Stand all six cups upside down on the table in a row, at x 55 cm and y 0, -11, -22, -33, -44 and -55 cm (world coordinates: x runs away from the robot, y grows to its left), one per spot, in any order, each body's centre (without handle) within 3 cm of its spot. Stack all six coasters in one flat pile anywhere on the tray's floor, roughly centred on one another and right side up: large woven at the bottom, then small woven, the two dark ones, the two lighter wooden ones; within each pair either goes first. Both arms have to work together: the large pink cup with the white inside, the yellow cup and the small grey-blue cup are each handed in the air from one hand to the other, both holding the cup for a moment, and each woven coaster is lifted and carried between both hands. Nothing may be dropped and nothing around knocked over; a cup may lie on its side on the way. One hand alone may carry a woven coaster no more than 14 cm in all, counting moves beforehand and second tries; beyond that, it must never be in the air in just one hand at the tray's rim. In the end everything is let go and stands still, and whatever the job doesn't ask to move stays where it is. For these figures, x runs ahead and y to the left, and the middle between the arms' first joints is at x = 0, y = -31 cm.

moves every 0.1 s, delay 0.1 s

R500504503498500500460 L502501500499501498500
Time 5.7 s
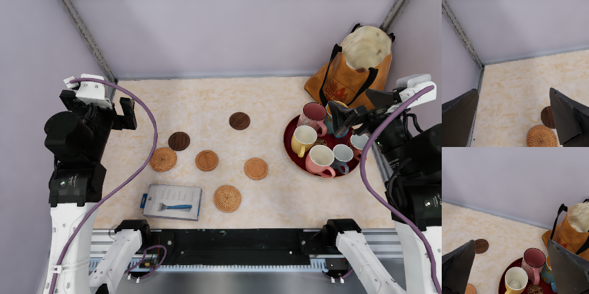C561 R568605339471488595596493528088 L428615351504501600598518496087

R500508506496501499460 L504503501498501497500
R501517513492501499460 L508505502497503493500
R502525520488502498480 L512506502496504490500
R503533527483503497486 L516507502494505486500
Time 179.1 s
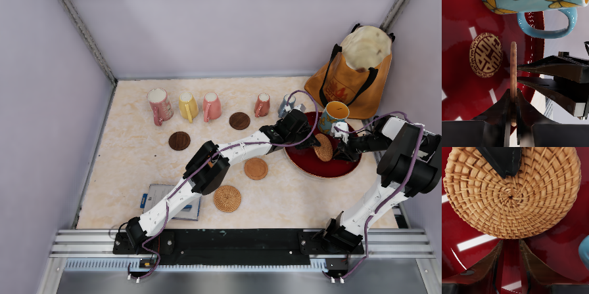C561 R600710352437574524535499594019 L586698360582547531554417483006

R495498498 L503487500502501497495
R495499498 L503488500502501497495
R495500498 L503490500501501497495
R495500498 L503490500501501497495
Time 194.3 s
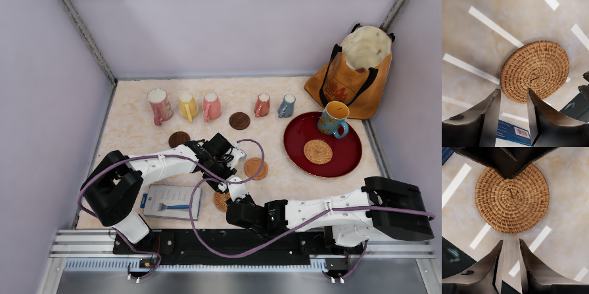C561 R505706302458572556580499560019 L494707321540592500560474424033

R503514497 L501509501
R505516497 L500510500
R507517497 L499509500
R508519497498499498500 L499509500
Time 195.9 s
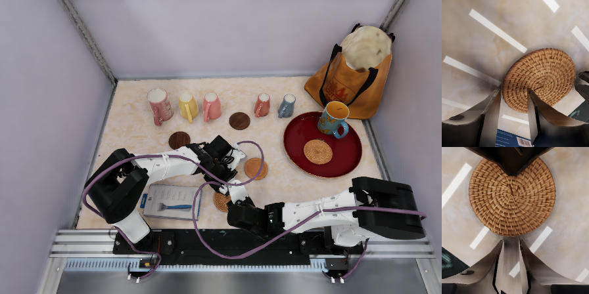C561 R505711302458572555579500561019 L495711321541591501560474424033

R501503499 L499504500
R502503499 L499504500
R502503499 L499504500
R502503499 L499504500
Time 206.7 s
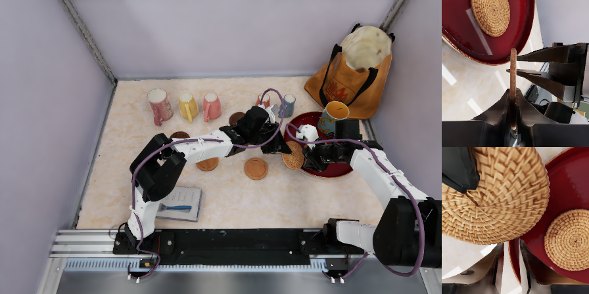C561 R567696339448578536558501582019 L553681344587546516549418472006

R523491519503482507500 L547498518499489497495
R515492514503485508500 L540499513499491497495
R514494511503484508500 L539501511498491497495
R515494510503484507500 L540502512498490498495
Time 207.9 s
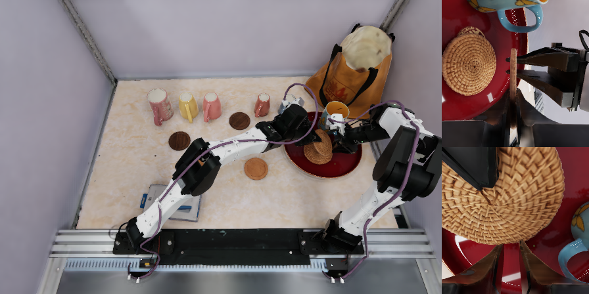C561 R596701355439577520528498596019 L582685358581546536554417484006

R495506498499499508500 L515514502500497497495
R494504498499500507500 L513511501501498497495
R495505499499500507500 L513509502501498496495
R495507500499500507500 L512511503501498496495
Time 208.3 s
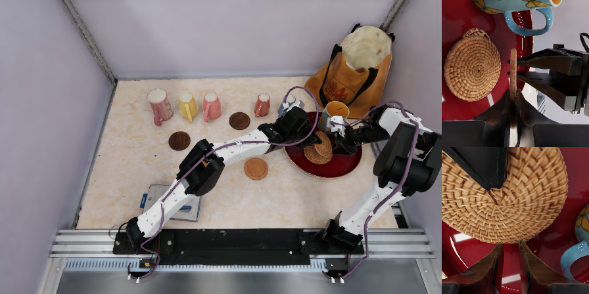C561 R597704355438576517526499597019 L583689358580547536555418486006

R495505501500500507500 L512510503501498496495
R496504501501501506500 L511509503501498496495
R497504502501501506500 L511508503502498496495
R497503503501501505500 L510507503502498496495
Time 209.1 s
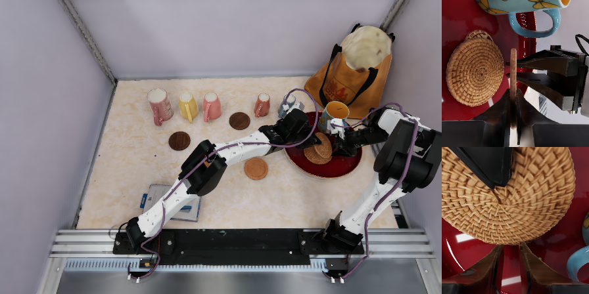C561 R598707354437576516525501597019 L584692359581547536554417486006

R494499502501501505500 L508507502501498497495
R494499501501501505500 L508506501501498497494
R494498501501501505500 L506502500
R494498500500501504500 L505496498
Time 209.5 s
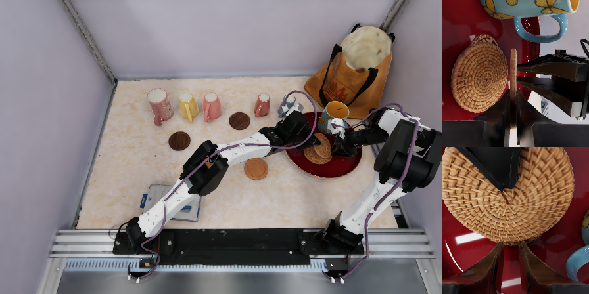C561 R598707355436575517526500597019 L585695360580546539554417487006

R495498500500501503500 L505492496
R495499499 L504493496
R496500499 L504493496
R496500499 L504493496
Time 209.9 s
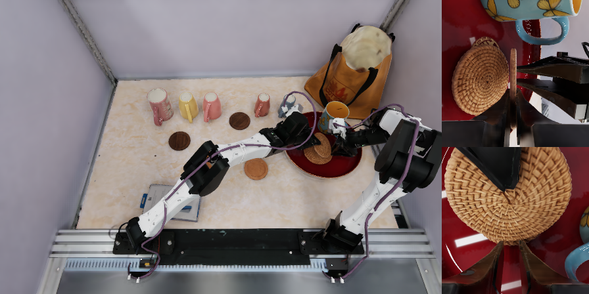C561 R598707355435574518527500596019 L585696361579546540554417487006

R496500499 L504494496
R496500499 L504494496
R496500499 L503494496
R496500499 L503494496
R496500499 L503494496
R496500498 L503494496
R496500499 L503494496
R499502499 L502497498
R501503500 L501499500
R501505500 L501502500
R501506500 L500506500
R502506500 L500509500
R502506500 L500511500
R502505500 L500510500
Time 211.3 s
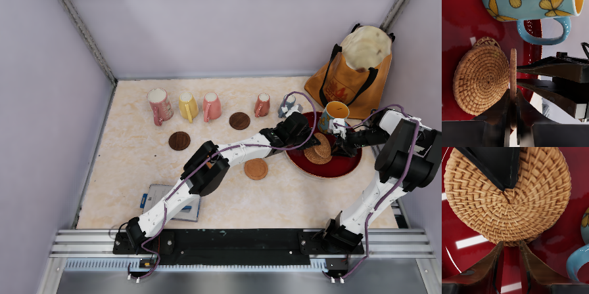C561 R598708355434573518527500596019 L585696361579546540555417487006

R502504500 L499512500
R502504499 L498513500
R502504499 L497515500
R502503498 L496516500
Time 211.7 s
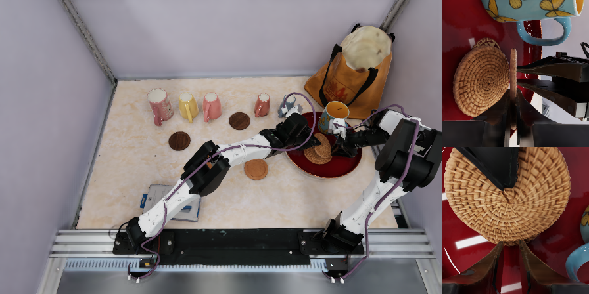C561 R598708355434573519528500596019 L585697361580545540553417486006

R502503498 L495516500
R503501498 L494515501
R502500498 L494513501
R502500498 L494513501
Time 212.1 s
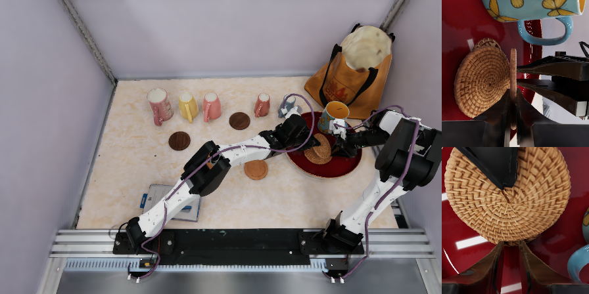C561 R599709355434573519528500596019 L586698361581543540552416486006

R502500498 L494513501
R502500499 L494513501
R502500498 L494513501
R501500498 L494512501
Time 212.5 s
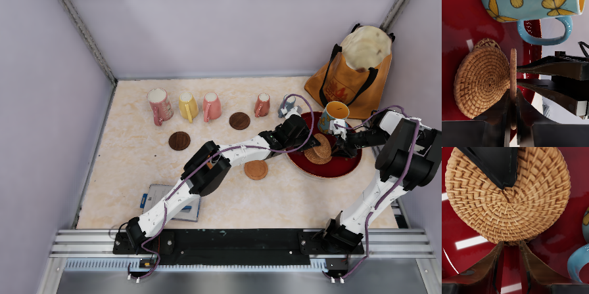C561 R599709355434573519527500596019 L586698361581542540551416485006

L494511501498501502495
L494511501498501503495
L494511501498500504495
L495510501499499504495
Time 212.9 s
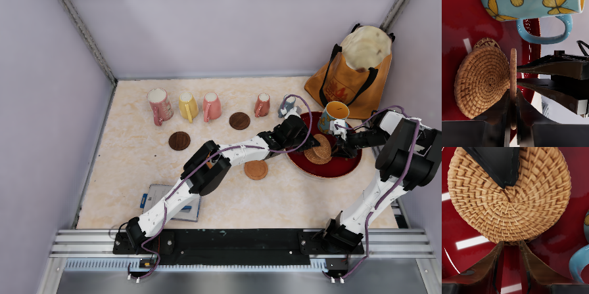C561 R599709355433572518527501596019 L586698361583541539550414485006

L495510501499499504495
L495510501499499504495
L495510501499499504495
R502500501 L496508501499499504495
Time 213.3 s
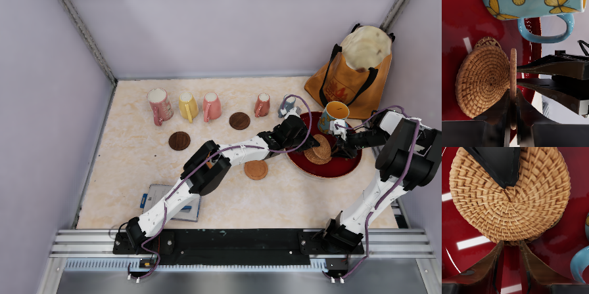C561 R598709354433572518527501596019 L585699361583542538550415485006

R503500502 L496507502499499503495
R504501502 L497504503
R504501501 L498501504
R504501501 L499500504
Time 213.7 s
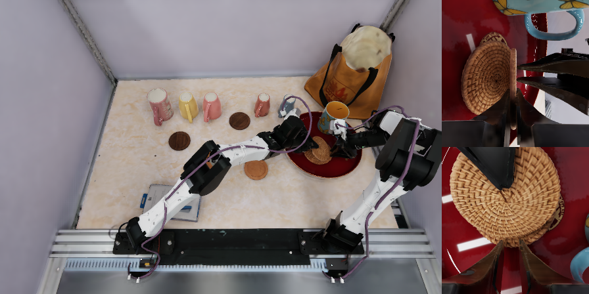C561 R598709355432571518527501596019 L585700360582545537552416486006

R504501501 L499500505
R504501501 L499499505
R504501501 L499499504
R504501501 L499499504
R504501501 L500499503
R503501501 L500499503
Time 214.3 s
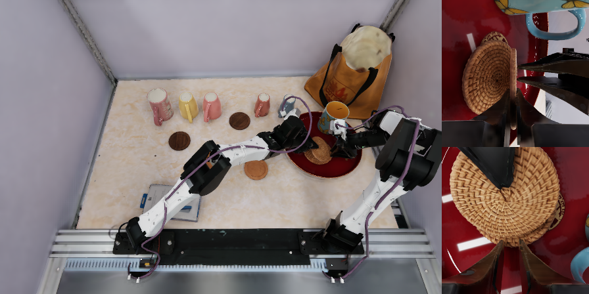C561 R598709354433572518527502596019 L585701360581545537552416487006

R503500502 L500499502
R502500502 L500499502
R501499502 L500499502
R501499502
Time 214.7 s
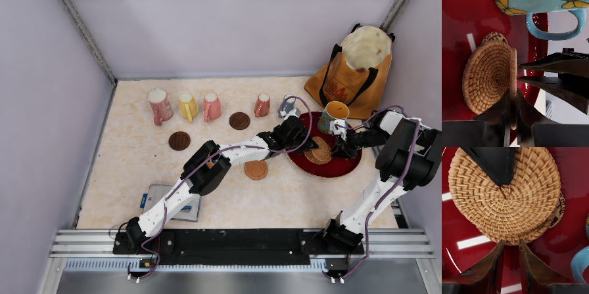C561 R599709354433572518527501596019 L584701360581545537552416487006

R501500501 L500499501502500502514
R501500501 L500499501502500504508
R501501500 L499499501503500506514
L498498501502500507505
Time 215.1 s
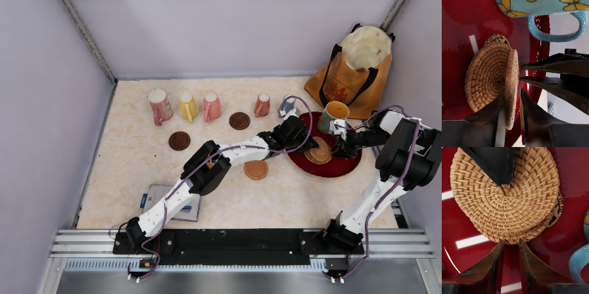C561 R599709355434573518527501596019 L584701360580546538554417486016

L498498500502500508512
L498500498502501509508
L497504497502501509507
L496509496501501510500
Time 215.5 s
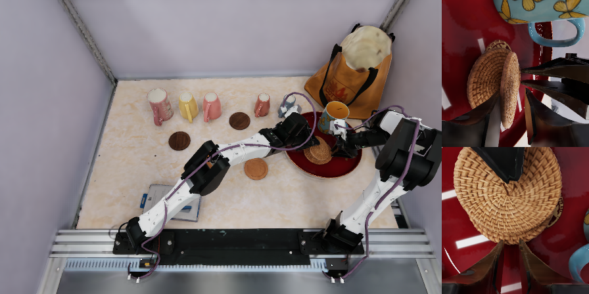C561 R599709355434573518527500596019 L583699362577549541559421484027

L495513495501501510500
L495512496501502510500
L495512495501502510500
L496510496501502509500
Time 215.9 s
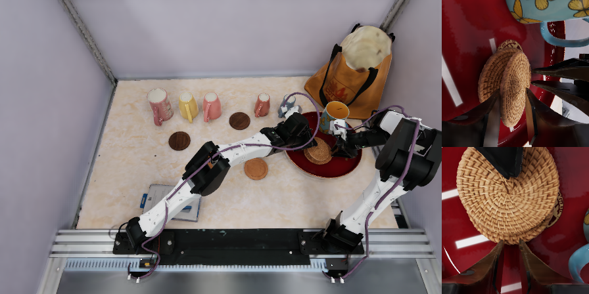C561 R599709355434573518527500596019 L582702363572555542566426483028

L496508496501501508500
L496506495501501508500
L496505495501501508505
L496503495501502507505
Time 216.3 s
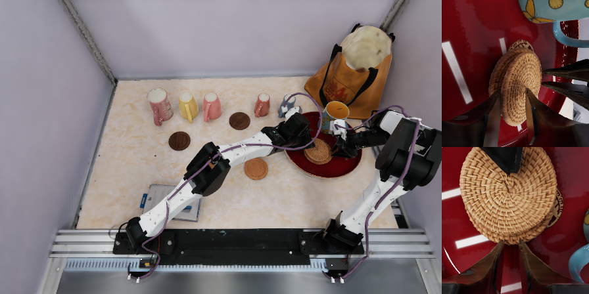C561 R599709355434573518527500596019 L580705363569559543570431482028

L496503496501502507500
L496504496501501507500
R501500499 L496502497501501505500
R502499499 L495501496500501504500
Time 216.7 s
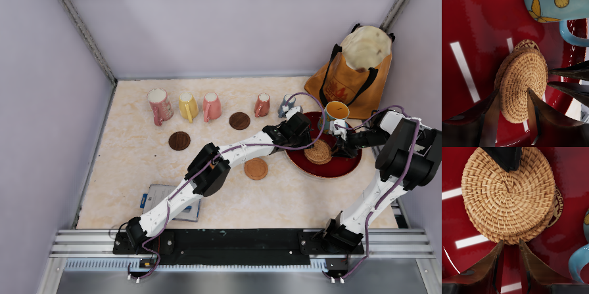C561 R599709355434573518527500596019 L579705363565562544574436480033

R504498498 L494499496
R505497497 L492497496
R504497497 L493497496
R503497496 L494494497
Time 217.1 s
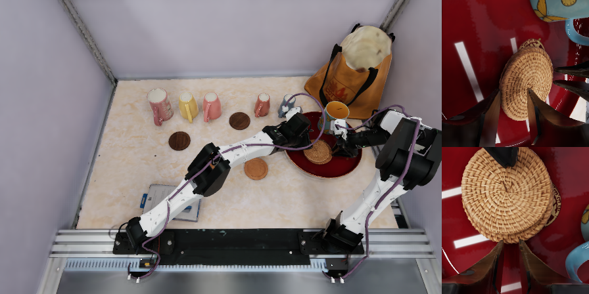C561 R600709355434573518526499597019 L578707363564564544576438480033

R500498496 L496490496
R500498496 L496490496
R500498496 L496491496
R500498496 L496490496
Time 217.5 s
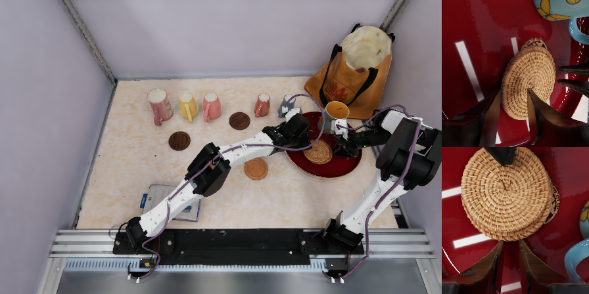C561 R600709355434573518526499597019 L578708363564564543576438480033

R500498496 L497491496
R500498497 L498491497
R500499498 L499491498
L500491499
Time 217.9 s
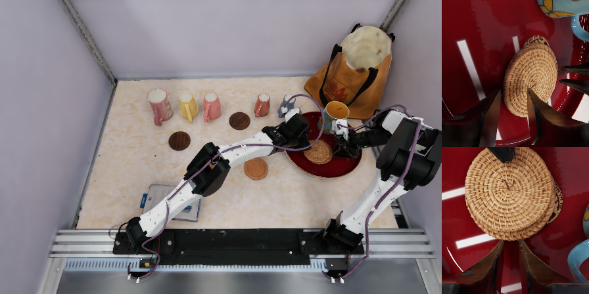C561 R600709355433572518526501596019 L577708362563565543577439480033

L501491500
L502492501
L502494501
L502497500
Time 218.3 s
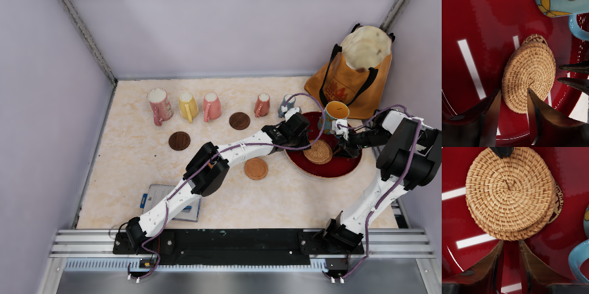C561 R600709354433572518526501596019 L576706362563565543577439480033

L502499500
hold
hold
L502499501
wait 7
R500494500 L500494501
R500488500 L498489500
R499477500 L494478498
R498467501 L490467495
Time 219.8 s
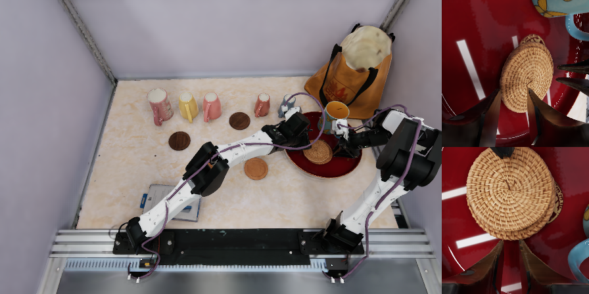C561 R600708354433573517526501596019 L577705362563565543576439480033

R492465505500503500540 L482458489500501500540
R485466508500506500540 L476457483500502501540
R472478510498510500540 L467471475502505504540
R460488514497514501531 L463486471504508506516
